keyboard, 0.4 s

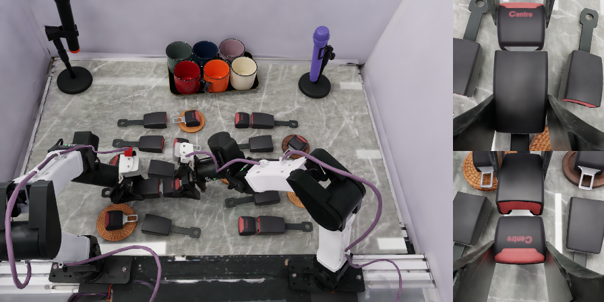R -85 883 386, -93 35 -11, -9 7 99, 51. L -176 885 377, 87 49 5, 9 -7 -99, 49. Camera 963, 5 87 49, 100 -6 0

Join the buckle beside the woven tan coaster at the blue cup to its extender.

R> a1 f24 x42 L> a1 f23 s1 x44
